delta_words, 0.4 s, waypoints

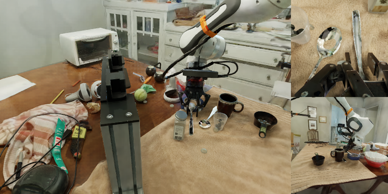R 195 475 639, -11 81 -57, -98 1 20, 36. Camera 499, 0 52 86, 100 1 0

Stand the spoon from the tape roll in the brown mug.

R left 1 down 5 near 1 tipaway 0 close 35
